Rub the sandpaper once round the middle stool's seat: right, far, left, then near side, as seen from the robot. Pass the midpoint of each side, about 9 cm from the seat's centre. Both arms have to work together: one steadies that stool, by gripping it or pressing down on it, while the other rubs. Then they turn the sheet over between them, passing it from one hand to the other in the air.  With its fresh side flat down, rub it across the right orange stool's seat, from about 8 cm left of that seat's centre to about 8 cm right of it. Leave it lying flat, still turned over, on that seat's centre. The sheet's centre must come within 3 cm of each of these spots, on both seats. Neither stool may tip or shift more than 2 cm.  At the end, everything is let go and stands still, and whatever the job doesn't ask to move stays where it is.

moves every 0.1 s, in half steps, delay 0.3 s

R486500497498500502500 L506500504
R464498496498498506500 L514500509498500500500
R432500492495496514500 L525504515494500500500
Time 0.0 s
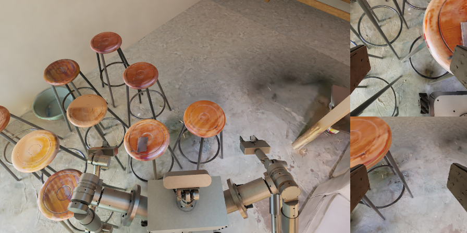C559 R614809398497561579600500504078e619788250 L394811384499583555600499503078e392803271

R404500489491496520500 L537502524492500500500
R379504486487494527500 L552504535486502499500
R363506485484492533500 L562506539480504499500
R359508483482492539500 L568506546476504499500
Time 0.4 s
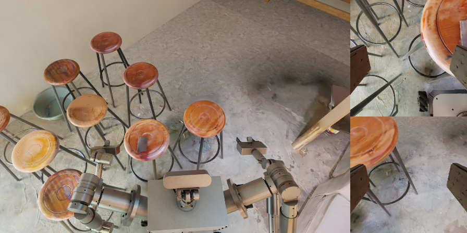C559 R605811397493564577600506504078e615789252 L398813386499585552600500503078e392805277

R355510482480490543500 L574510548472504499500
R357514483478490545500 L576512548470504498500
R359514483478490547500 L574516548468504498500
R361518483475490549500e492518532 L572518546470504498500
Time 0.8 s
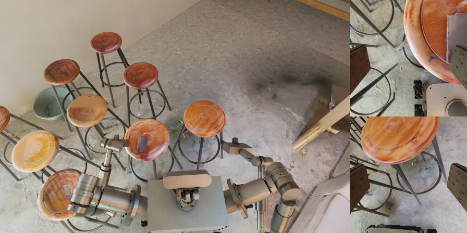C559 R578813393473569567595532506078e604794257 L410816394499593536600500501078e396807301

R361522481475490549500e508518530 L570522544472502499500
R363526481478488545500 L562526539476502499500
R365526483478488545500 L552526535480502499500
R365532485480490543500e493512526 L541526528486502499500
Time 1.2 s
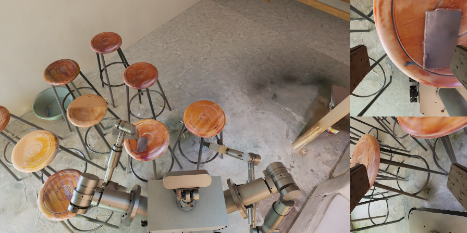C559 R549818389445565552577563502078e596797264 L425822403501599513600499500078e404803324

R364534487480492539500e505516528 L533528520490502499500
R378534490484492531500 L523522513494500500500
R388532494489494527500 L515518511496500500500
R410528495489496521500e502514532 L512524509
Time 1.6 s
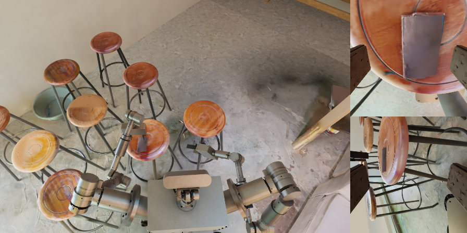C559 R520826386423551538553584494078e594799268 L434829409501600498600499498078e410799335

R428522498493498516500e518518535 L510528507
R436524501498498506500 L506520504
R438522507 L502512502
R452516506e506512532 L502504502
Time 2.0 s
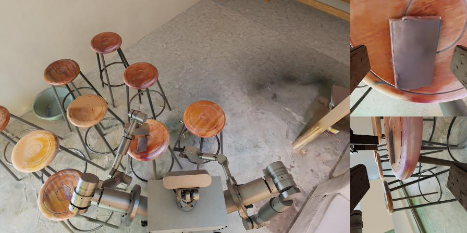C559 R499835385414540531538592487078e592801275 L438835411502600495600498498078e412798336

R466508504e522514531 Le488498505
R482502501 L500496502e488498505
R492494500 L500496502
R494492498 L500496502
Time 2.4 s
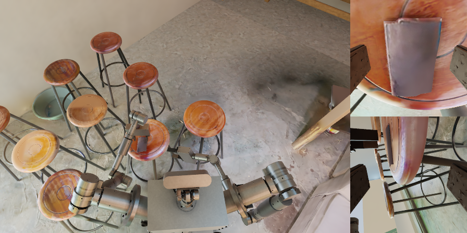C559 R489840386413539530537592487078e592803280 L439838411502600495600498498078e412799336

R494494498 L500496502
R494494498
R494494498
R498496498
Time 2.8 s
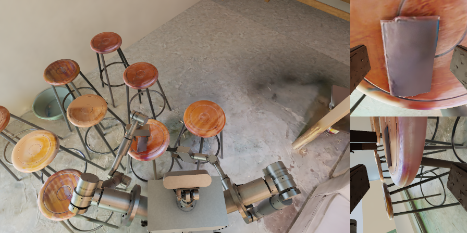C559 R488841387413539530537592487078e594804282 L439838410502600495600498498078e411799336

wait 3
R488508505500498500489 L502514504
R478514509500500500489 L502530508
R459524516 L500534504500498500500
R443530521e495512554 L500532498
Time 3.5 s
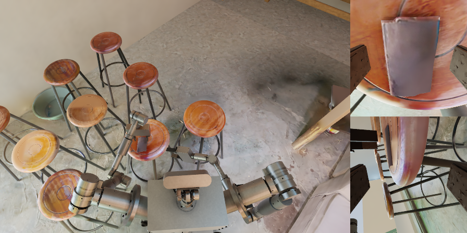C559 R487840387413539530536592487075e593804283 L439838411502600495600498498078e411799336

R443528519e501512558 L500516498
R447520519502498500500
R463514512
R476506507
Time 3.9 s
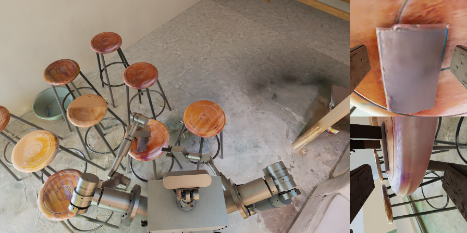C559 R478846390413539530536592487068e591806289 L439844412502600495600498499078e410799334

R488504503e509504518
Re515504513
hold
hold
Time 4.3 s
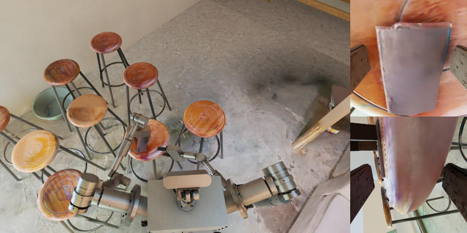C559 R471849392413538530536592487068e589806296 L438845411502600495600498499078e410799334

hold
L502506500
L504512500
L504510500
Re519506515 L502510498
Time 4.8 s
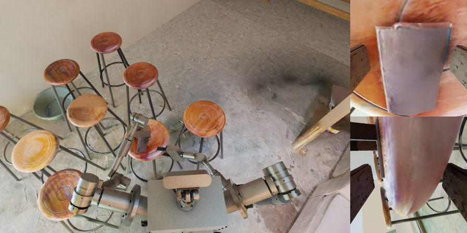C559 R471849392413538530536592487068e590807297 L439845412502600495600498499078e410799334

Re519504515 L500506500
hold
R500500500500500500492 L500500500500500500492
R500500500500500500492 L500500500500500500492
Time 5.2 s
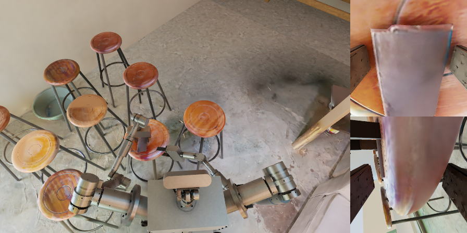C559 R471849392413538530536592487068e592807298 L439847412502600495600498499078e410800334

R500500500500500500484 L500500500500500500484
R500500500500500500484 L500500500500500500484
R500500500500500500484 L500500500500500500484
R500500500500500500484 L500500500500500500492
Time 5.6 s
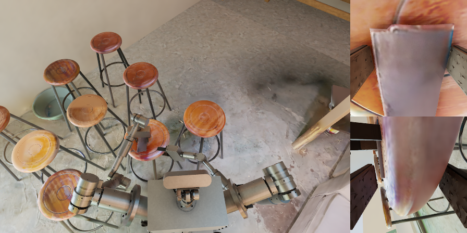C559 R471849392413538530536592487057e592807299 L439847412502600495600498499069e410800334

R500500500500500500484 L500500500500500500492
R500500500500500500492 L500500500500500500492
R500500500500500500492
R500500500500500500492
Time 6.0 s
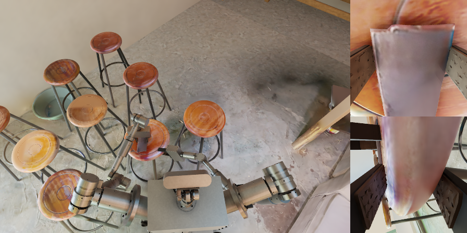C559 R471849392413538530536592487043e593807299 L439847412502600495600498499067e410800334

hold
hold
hold
L505490510
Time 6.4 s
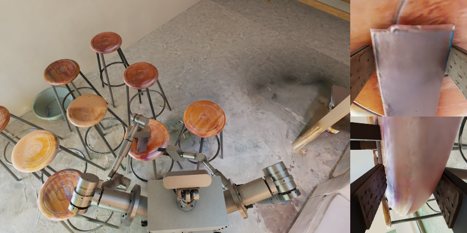C559 R471849392413538530536592487043e593807299 L439847412502600495600498499067e410800334

L511482521502500498490
L532486534510496497490
L554492543514492497490
L566496533516488495490
L573496522516486495490
L571496520514488495490
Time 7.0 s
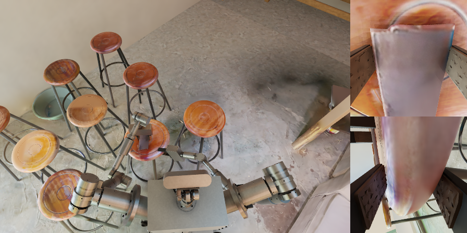C559 R471849392413538530536592487043e593807299 L443845417504600500600496502067e412799336

L569494520512492495490e514494505
L552494537510494497490e499486524
L533494556510498499490
L501496566510500501490
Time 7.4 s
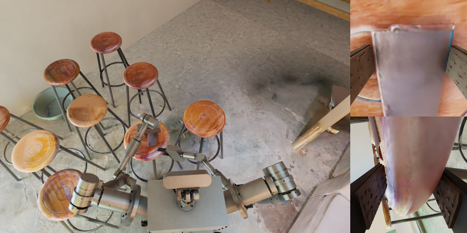C559 R471849392413538530536592487043e593807299 L458844423506599512599492510067e419798335

L475498567510500503490
L455498562510498505490
L445498551510498505490
L436500539508498506490
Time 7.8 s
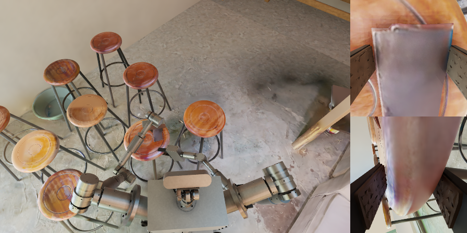C559 R471849392413538530536592487043e593807299 L464843434508598519599490511067e418795341

L430502528508500506490
L427502514506500506490
L422506500504498506490
L425506484504498506490
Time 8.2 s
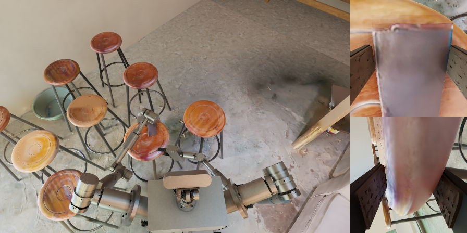C559 R471849392413538530536592487043e593807299 L452843444504596526599493511067e413794344

L429504470504500506490
L438506457502500506490
L443506447
L457506438498500504490
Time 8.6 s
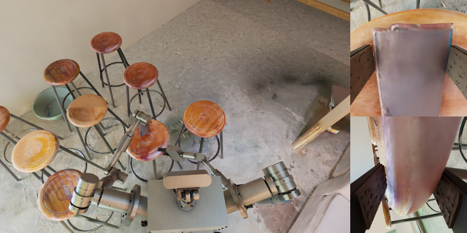C559 R471849392413538530536592487043e593807299 L437843444500595530599497511067e405796340

L466506430
L482504427
L494506424
L510504424
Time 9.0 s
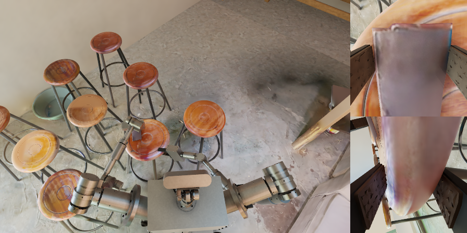C559 R471849392413538530536592487043e593807299 L425843432496595531599500511067e399801329

L522502427
L537502434
L547502440498500498490
L559500453500500494490
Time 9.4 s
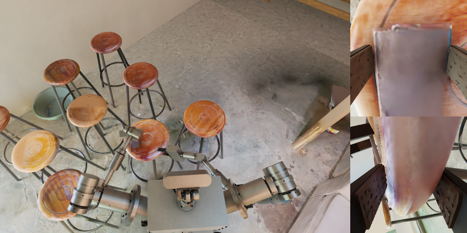C559 R471849392413538530536592487043e593807299 L425843417495595531599502511067e399805316

L566500463504500494490
L569498478508500496490e511502481
L571498490510500497490e507500490
L548498498506500496490
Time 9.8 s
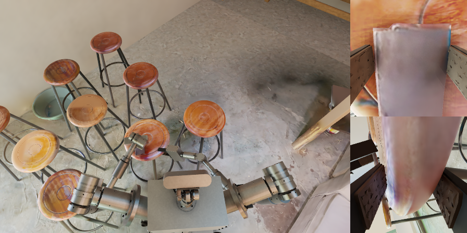C559 R471849392413538530536592487043e593807299 L436843406497595531599499511067e403807307

L530498504504500498490
L514500503
L506500500e492500504
Le492500506
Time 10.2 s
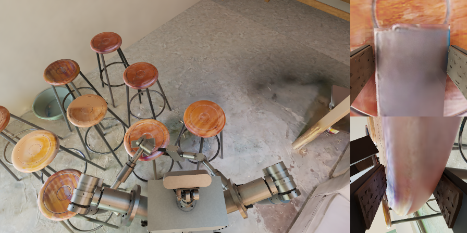C559 R471849392413538530536592487043e593807299 L448843404499593536599496511067e406807304

hold
hold
hold
R500500500500500500536 L500492500500500498490
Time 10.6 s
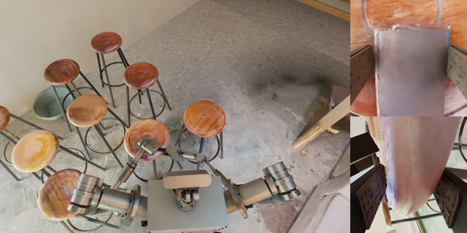C559 R471849392413538530536592487043e593807299 L450843403500593537599496511067e406807304

R500500500500500500536 L500484500500500494490
R500500500500500500519 L502472502501500480490
Re513502511 L502462502502502466490
R512494497e524504505 L504458506504502452490e466502468
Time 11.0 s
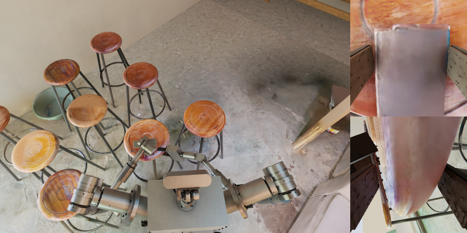C559 R471849392413538530536592487068e593807299 L451842403502593537599494511067e405807304

R522490495 L502458508505500444490e464502462
R530480494502498502500 L501458510503502440490
R538472492 L503462510503502440490
R542458498502498508500 L503462514503500440490
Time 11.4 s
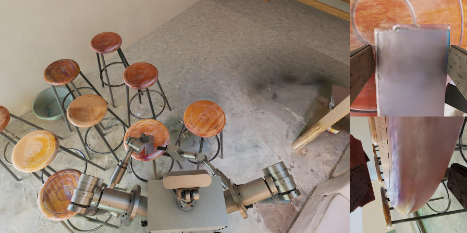C559 R472847393413538530536592488078e596808299 L452833405529588539593465509067e402808299

R540440506503498514500 L505464514503500440490
R525420523505496524500 L507466516505502440490
R510402535508492532500 L507464518503502440490
R490408540508492530500 L515464521503502440490
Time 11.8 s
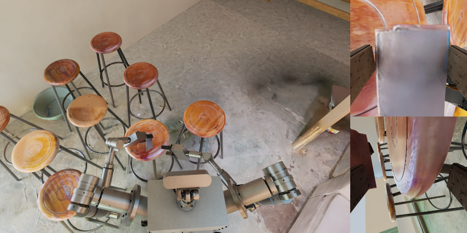C559 R480840392410534529532594490078e601808297 L453825407565565540568427506067e399808292

R474418541507494528500 L517464525505500440490
R466434534505496522500 L523470521503502450490e509502514
R463452526503496516500 L525476519502502460490e507502516
R471472515502496508500 L521484511501500474490
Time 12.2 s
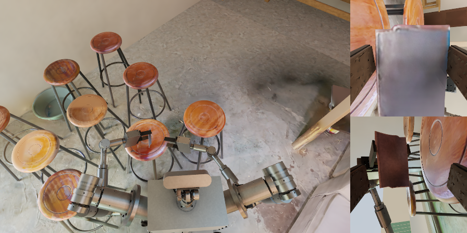C559 R481821400404512526511599497078e601808302 L455818411587528540530405503067e401808291

R478484507500498504500 L516490505501500486490
R488492503e488498503 L508496502500500494490
hold
hold
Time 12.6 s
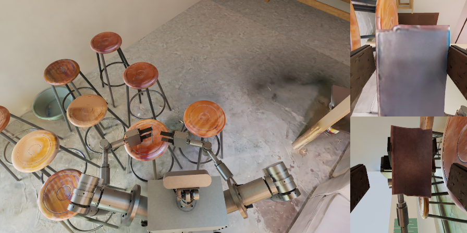C559 R475812404403502524502600500078e595808308 L460814414591505540504400502067e404809294

hold
hold
R492506496
R484514491
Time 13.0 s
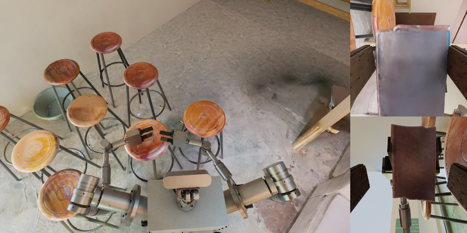C559 R474811405403500524500600499078e593807308 L460814415591503540503400502067e405809294

R470512490
R458506490
R466502494
R476500497
R490500499e503500512
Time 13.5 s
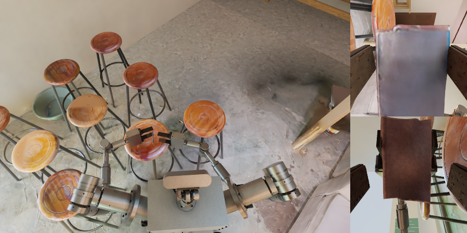C559 R469814403403501524501600499078e591807308 L460814415591503540503400502067e405809294

R498498500e509502511
hold
hold
hold
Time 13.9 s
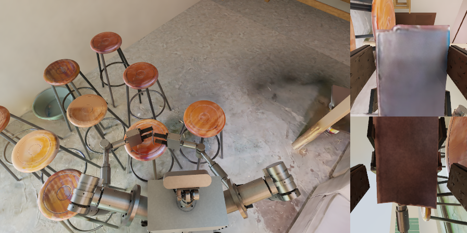C559 R464814402403501523501600499078e589807309 L460814415591503540503400502067e405809294

hold
R492498500
R484496497
R482496497
R482498497
R492500500
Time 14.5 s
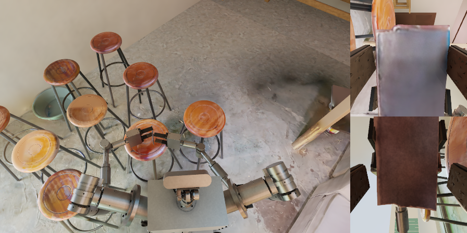C559 R464814402403501524501600500078e589807309 L460814415591503540503400502067e405809294

Re507502510
R500500500500498502492e508502508
R500500500500498502492
R500500500500500500484
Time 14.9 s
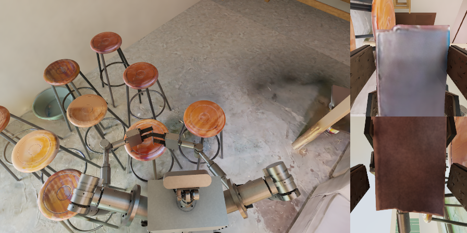C559 R461813402403501524500600499078e588806310 L460814415591503540503400502067e405809294

R500500500500500500484
R500500500500500500484
R500500500500500500492
R500500500500500500492
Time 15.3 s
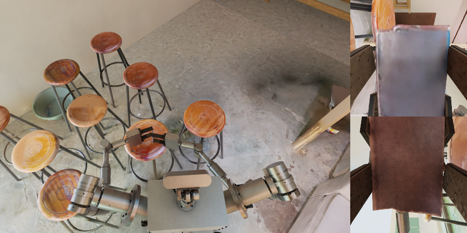C559 R461814402403500523500600499067e588806311 L460813415591503540502400502067e405809294

R500500500500500500492
hold
hold
hold
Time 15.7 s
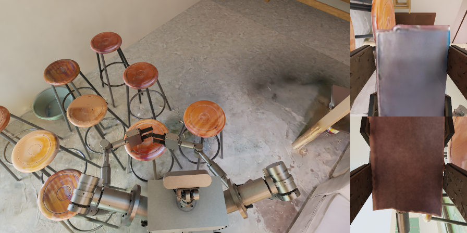C559 R461814402403500523500600499068e588806311 L460813415591503540502400502067e405809294

L500500500500500500514
L500500500500500500511
hold
hold
hold
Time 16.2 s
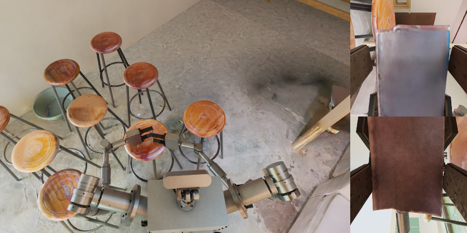C559 R461814402403500523500600499068e588806311 L460813415591503540502400502076e405809294

hold
R512500505 L488498495
R524498509 L476498491
R541500518503500490490 L451496483
R557500527503500480490 L429496478
R578504542506500464490 L419496476
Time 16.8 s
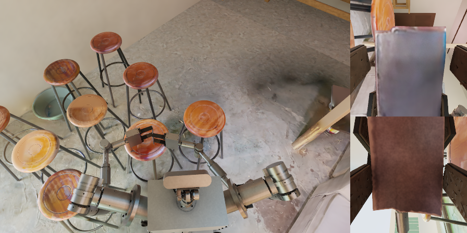C559 R462814402403501523500600500068e590807312 L460813414591502540502400501078e404809294

R595508555509500450490 L415494472
R599510563511502440490 L425494474
R595510563511502438490 L435496479
R591512565513500437490 L457498488
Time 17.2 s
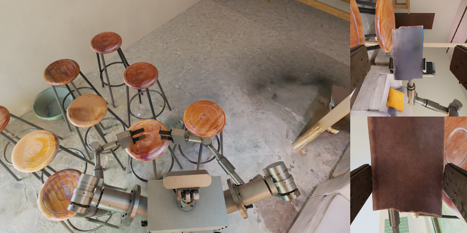C559 R476814409405519523520598500067e604807321 L445812410591502540502400501078e398808291

R585508562511500438490 L472498493
R581510562509500438490 L488500495
R579512560509500438490
R583510564509500438490e479442587
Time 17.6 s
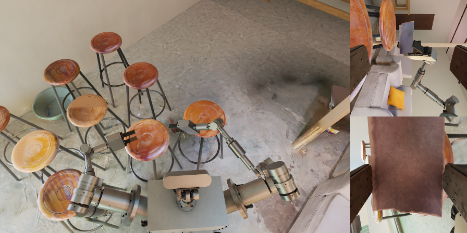C559 R496816422423558526561579505068e618799343 L433810406591502541502400501078e392808289

R585516566509500438490e470444577
R579520564509500446490
R575526562506500452490
R561528551504500464490
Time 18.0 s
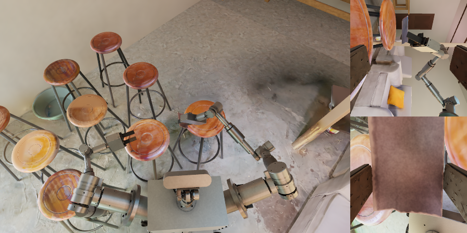C559 R514819434457585529590543509068e616788363 L432810406591502541502400501078e392807289

R548532541503500474490
R534534532503500484490e486506495
R527534523502500494490e491516486
R515530513
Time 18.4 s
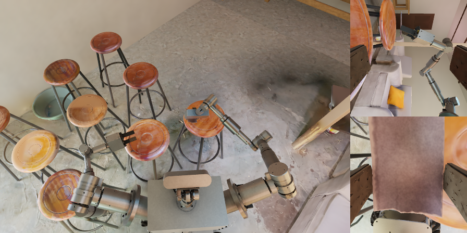C559 R529826447486593533599511510068e613780372 L432810406591502541502400501078e392807289

R508528506
R504514502
hold
hold
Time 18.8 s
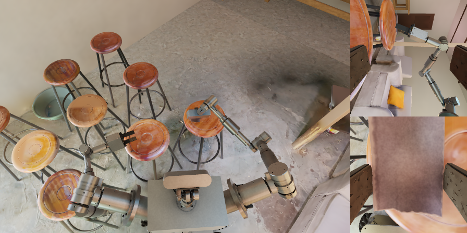C559 R534832451491593535599506510068e612781371 L432810406591502541502400501078e392807289

hold
R498514502496500500490
R496528502494500498490
R496534502490500497490
R500536500488500497490
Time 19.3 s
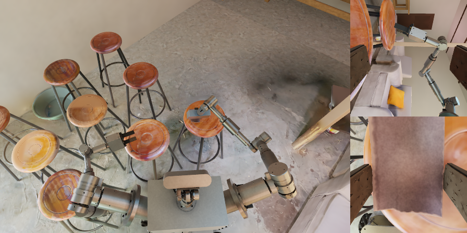C559 R534834451491594534599506510068e611781371 L432810406591502541502400501078e392807289

R510526501490500497490
R518516501494500498490e492508492
R534508504e505512486
R546504504498500498490
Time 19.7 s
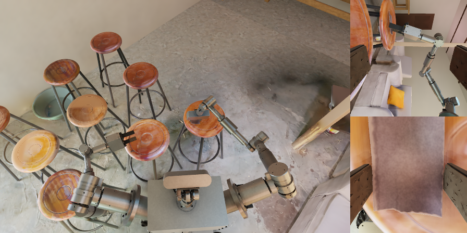C559 R535841452493596527599504510068e609781371 L432810406591502541502400501078e392807289

R562504505496502494490
R574504508496502492490
R576502508496500492490
R574500510494500492490
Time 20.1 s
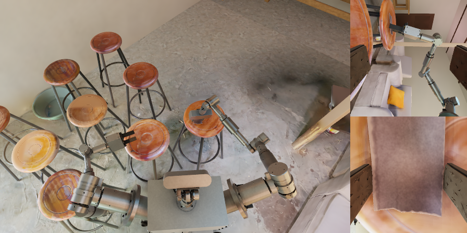C559 R541842452494597525599504512068e610782370 L432810406591502541502400501078e392807289

R574500510494502492490e520500497
R574500508494502494490e520502495
R572500506492502494490
R570496508492502492490
